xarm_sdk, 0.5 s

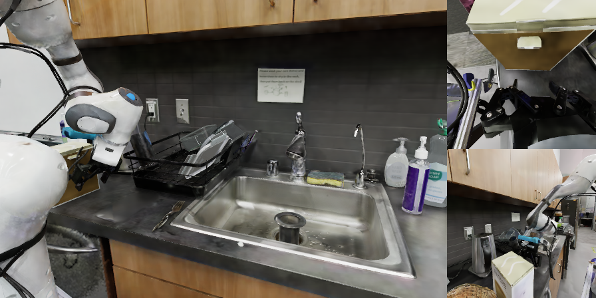R 331 298 50, -9 58 -81, 100 4 -8, 83. Camera -128 -478 386, 82 51 -27, 52 -85 -2
arm.set_servo_cartesian([330.6, 297.8, 50.1, -174.5, -35.6, 89.1])
arm.set_gripper_position(803)

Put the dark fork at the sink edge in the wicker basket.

arm.set_servo_cartesian([321.5, 231.7, 68.6, -182.7, -30.1, 115.8])
arm.set_gripper_position(718)
